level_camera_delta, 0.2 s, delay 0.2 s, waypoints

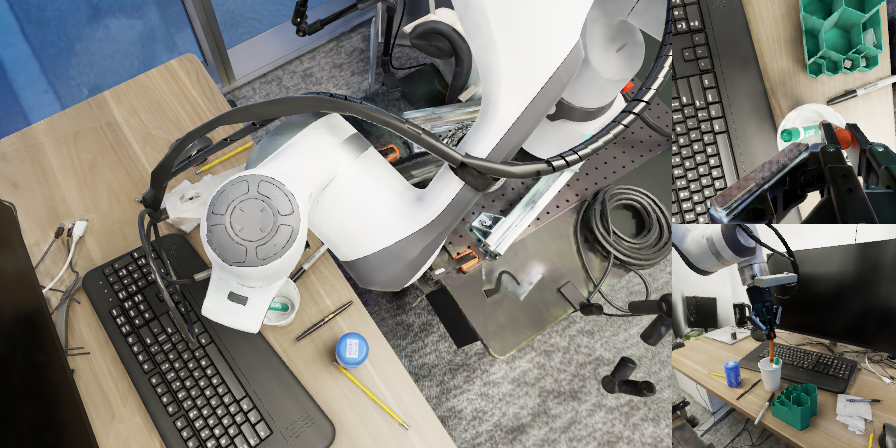R -108 635 186, -14 97 19, 89 4 45, 14. Camera 863, 0 93 36, 100 0 0

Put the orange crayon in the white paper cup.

R501534500500500500486
